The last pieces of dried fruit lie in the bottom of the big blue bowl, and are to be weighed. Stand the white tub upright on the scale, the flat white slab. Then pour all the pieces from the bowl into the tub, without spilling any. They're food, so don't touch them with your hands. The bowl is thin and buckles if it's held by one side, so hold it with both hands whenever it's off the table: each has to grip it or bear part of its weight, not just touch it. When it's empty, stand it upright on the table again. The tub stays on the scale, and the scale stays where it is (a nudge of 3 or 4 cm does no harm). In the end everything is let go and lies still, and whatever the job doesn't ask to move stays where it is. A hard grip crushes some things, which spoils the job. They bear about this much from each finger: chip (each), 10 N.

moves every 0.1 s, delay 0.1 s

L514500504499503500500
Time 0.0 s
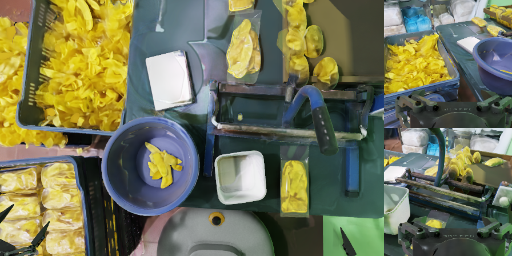C583 R581657216480558579597499525103e580613066 L386661214532558575592500460104e414635086

L527500508499507499500
L535499510499509499489e483488497
L535499510498509499489e480485496
L535501507497509499492
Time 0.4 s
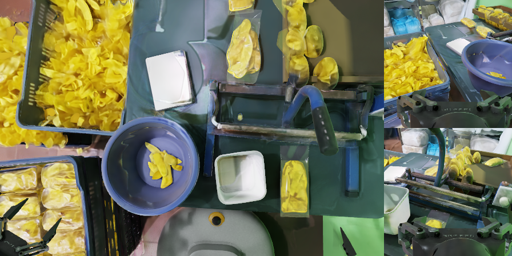C583 R581657216480558579597499525103e580613066 L398661217541559569587498451095e410633087

L535500509498508499491
L535500510499508499493
L535499511499509500495e479491506
L534500511499509500493e476489508
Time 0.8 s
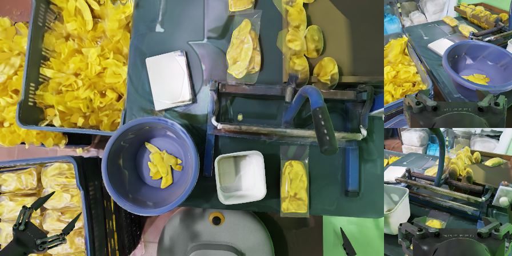C583 R581657216480558579597499525103e580613066 L411661221549560563581495442087e405631089

L535502508498509500494
L535502509498508499495
L535500511499508500493
L535501510499508500494
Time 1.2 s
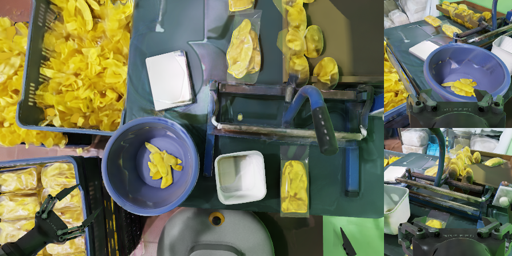C583 R581657216480558579597499525103e580613066 L427662225557561554573493432080e396629095

L535500510499509499500e479495521
L534501511499509500494e476493523
L533503510499508501494
L534502509499508500500
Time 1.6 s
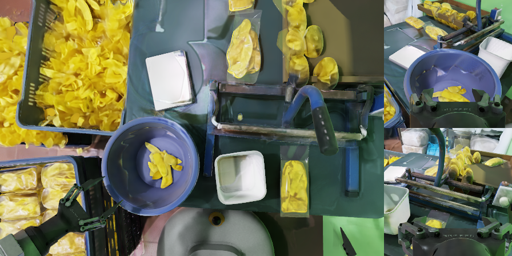C583 R581657216480558579597499525103e580613066 L440662228563562547565492424073e389628103

L534502510499508500494
L533502511499508500495e483497533
L533503511499508500500e482495535
L532504511499508501495
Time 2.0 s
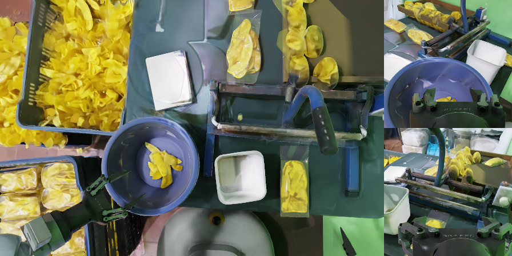C583 R581657216480558579597499525103e580613066 L456663232569563537554490416066e384629117

L533504511499508500495
L532503511499508500500
L532504511499508501495e494499541
L534504511499508501500e490492543
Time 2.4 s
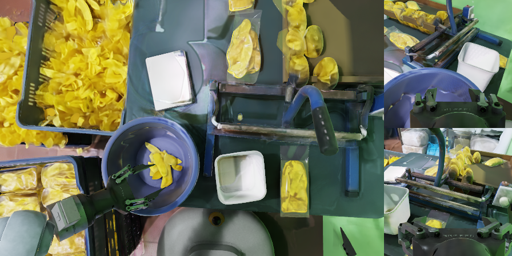C583 R581657216480558579597499525103e580613066 L471665236572563527543489410061e381629133

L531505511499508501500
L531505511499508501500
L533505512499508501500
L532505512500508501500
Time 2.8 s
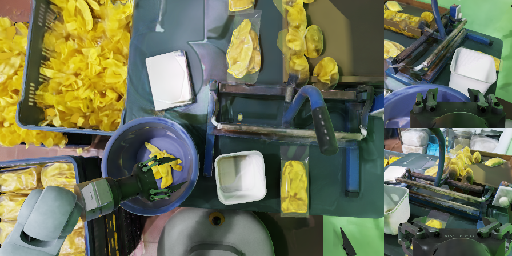C583 R581657216480558579597499525103e580613066 L483667239574564518533488407059e380628148

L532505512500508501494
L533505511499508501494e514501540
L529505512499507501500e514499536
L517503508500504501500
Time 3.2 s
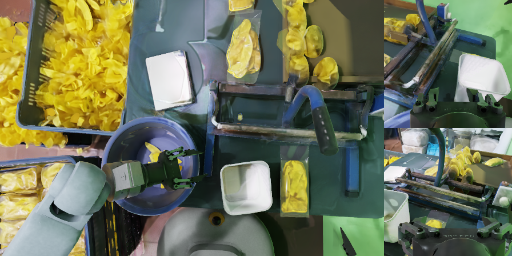C583 R581657216480558579597499525103e580613066 L496669243575566509522488403054e385628164

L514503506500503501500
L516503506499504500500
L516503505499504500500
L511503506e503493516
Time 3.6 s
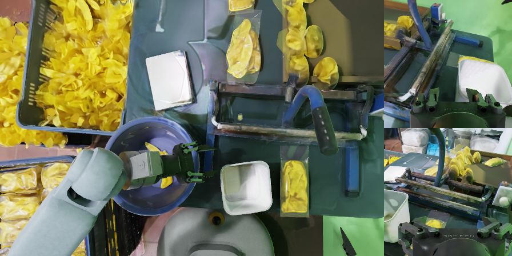C583 R581657216480558579597499525103e580613066 L504670246575566504516487402053e390628173

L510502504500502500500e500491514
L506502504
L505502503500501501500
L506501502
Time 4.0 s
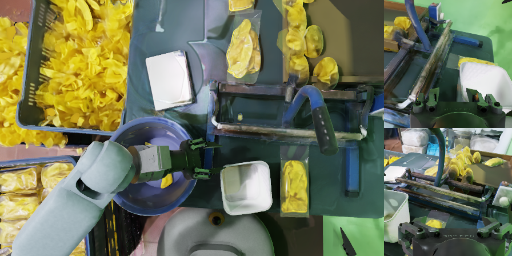C583 R581657216480558579597499525103e580613066 L507671247575567502514488402053e391627177

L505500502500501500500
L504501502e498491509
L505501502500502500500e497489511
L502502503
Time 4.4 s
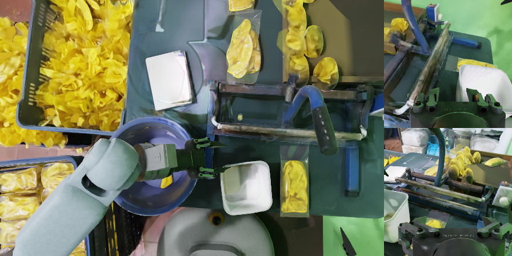C583 R581657216480558579597499525103e580613066 L509671247575567501512488402053e392625180

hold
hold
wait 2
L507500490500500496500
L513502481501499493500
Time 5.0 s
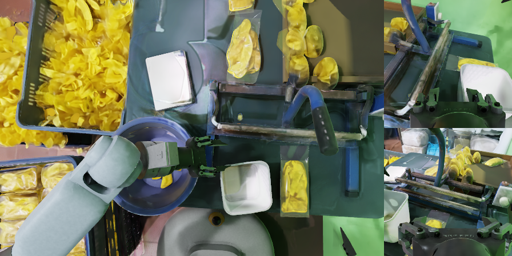C583 R581657216480558579597499525103e580613066 L511671247576565501512488401053e392626179

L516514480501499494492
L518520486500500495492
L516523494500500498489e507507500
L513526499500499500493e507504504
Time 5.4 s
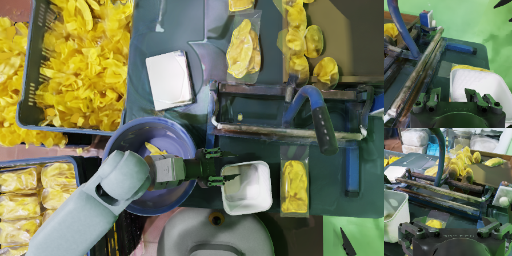C583 R581657216480558579597499525103e580613066 L517676241580559502511488401045e393630175

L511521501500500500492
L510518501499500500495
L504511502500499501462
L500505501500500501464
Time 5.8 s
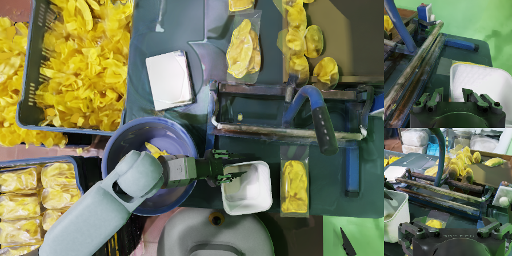C583 R581657216480558579597499525103e580613066 L522684242580559502512488401025e396632176

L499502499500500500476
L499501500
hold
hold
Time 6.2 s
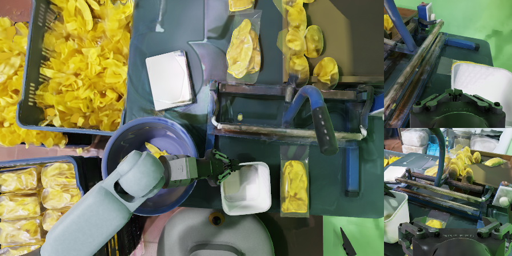C583 R581657216480558579597499525103e580613066 L522685241580559502512488401003e396631177

hold
L498489504
L497478507
L497465511
L497462511
L497461512e493482515
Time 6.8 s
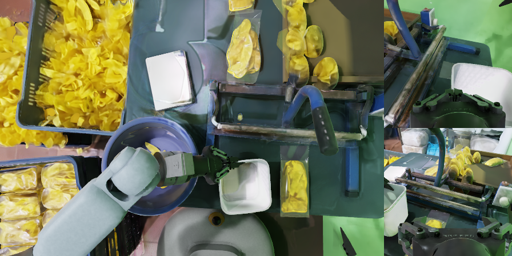C583 R581657216480558579597499525103e580613066 L520676244580560502512487402003e395629179

L497460511e493480517
L494461514
L494461514500500500498
L496475510
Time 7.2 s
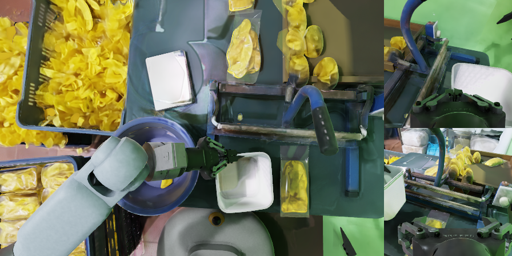C583 R581657216480558579597499525103e580613066 L518659250580560502512487402003e393623184

L500490503
L501499498
L501499498
hold
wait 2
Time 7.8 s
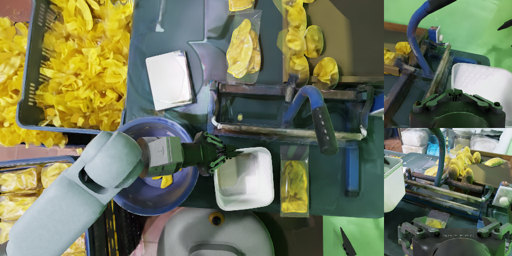C583 R581657216480558579597499525103e580613066 L518657251580560503513487402003e392621186

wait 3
L494487509501498500498
L488473519501496500498
L480467531501494500498e482462514
L474472538501492501498
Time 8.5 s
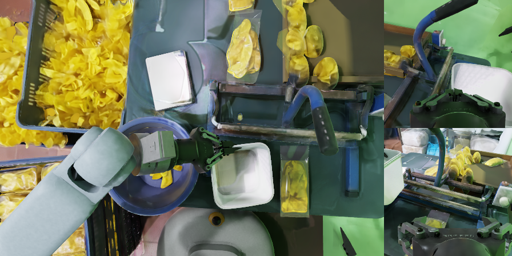C583 R581657216480558579597499525103e580613066 L514648256581559506517487402003e390615188

L472483537501491501498
L475490533501491500498
L476494530500491500498e491483500
L476495531500491500498e490482501
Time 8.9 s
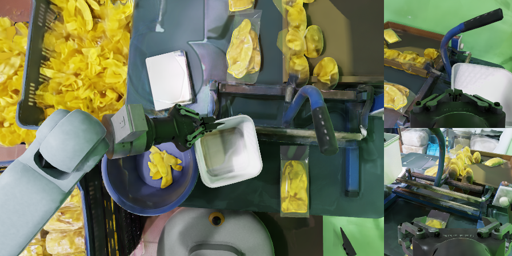C583 R581657216480558579597499525103e580613066 L504642269579559515528486405003e385606189

L474497532501490501498
L475499530501490501498
L484499518501494500498
L484500519500494500498e494485501
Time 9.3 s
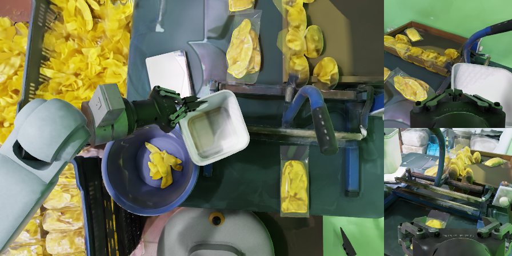C583 R581657216480558579597499525103e580613066 L495641280576560525539488409003e383602189

L480500525500492500498e494482503
L472498533501490501498
L473500531500490500498
L474500530500490500498
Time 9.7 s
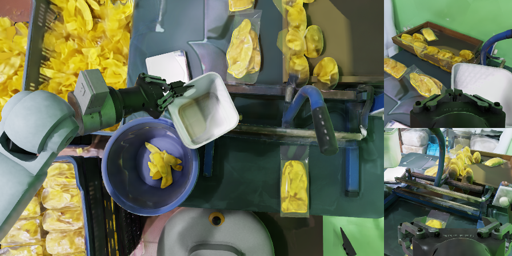C583 R581657216480558579597499525103e580613066 L487641290573559533550487414003e381598190

L473500530500490500498e498489502
L473503529500490500498e497488502
L471505530501489501498
L472506528501488501498
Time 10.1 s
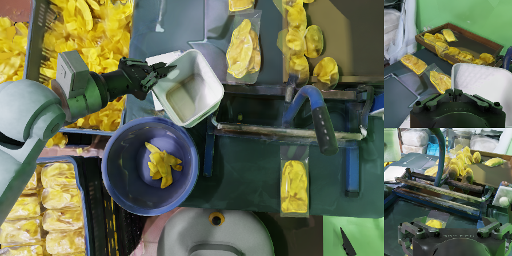C583 R581657216480558579597499525103e580613066 L478642300568559542560487421003e381596190

L473510525500487500498
L473514523500486500498e498497499
L476515519500488500498e498494500
L476518515500488501498
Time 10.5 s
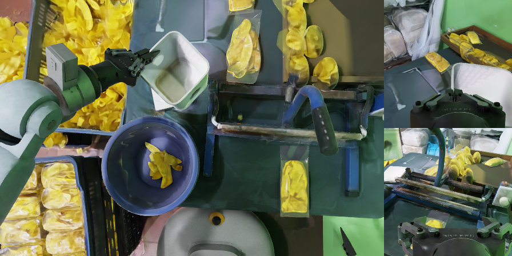C583 R581657216480558579597499525103e580613066 L467647311558560555575487435003e380597189

L476523513500485501498
L483523506500488500498
L487523502500489500498
L483526504500487500498e499505495
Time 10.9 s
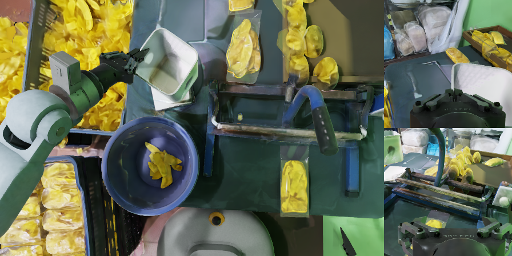C583 R581657216480558579597499525103e580613066 L458656315546560566586488451003e380599187

L486526501500489500498e499502497
L485526501500490501498
L486525502500489500498
L488526500500490500498
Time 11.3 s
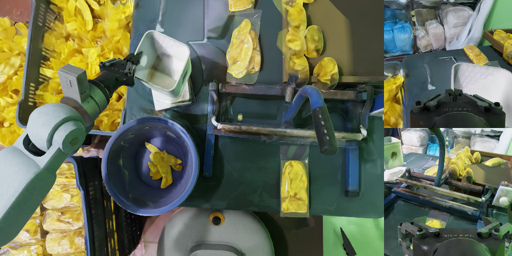C583 R581657216480558579597499525103e580613066 L452667316535560572593488466003e380602186

L492517501500493500498
L495513502500496500498
L497511502501497499498
L496513501
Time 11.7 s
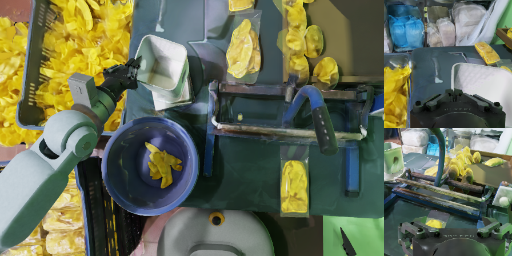C583 R581657216480558579597499525103e580613066 L450673316530559575595487472003e382606185

L496512501500498501498
L498508501
L498507501
L497507501500499500498
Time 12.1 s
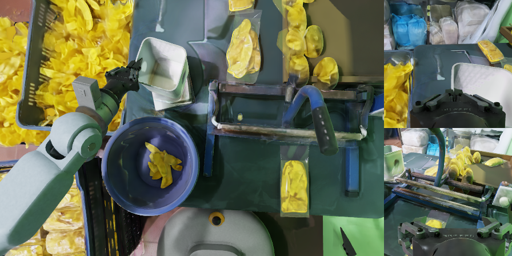C583 R581657216480558579597499525103e580613066 L449677316528560575596488473003e382607185

L498506501
L499506500500499500498
L499506501
L499505501
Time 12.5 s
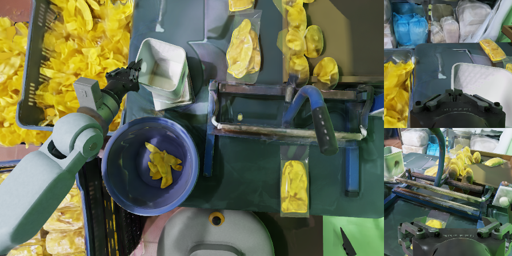C583 R581657216480558579597499525103e580613066 L449678316528560575596487474003e383608185

L498502501
hold
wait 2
R493502501498501504500 L499501500500499500540
R486504502495501507500 L499501500500499500540
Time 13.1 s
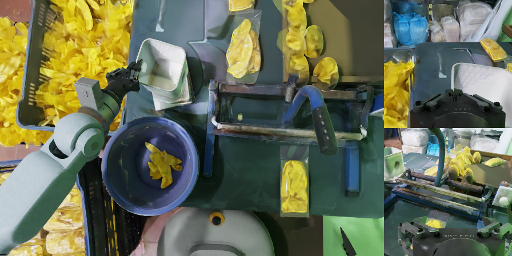C583 R581657216480559578597500525103e581614067 L449679316528560575596488475007e383608185

R478505504493501510494e516504510 L500500500500499500539
R475505506493502512494e520504512 L501499500500500500520
R472507504492502513491 L499487493500501500508
R472507504491502513494 L497476486
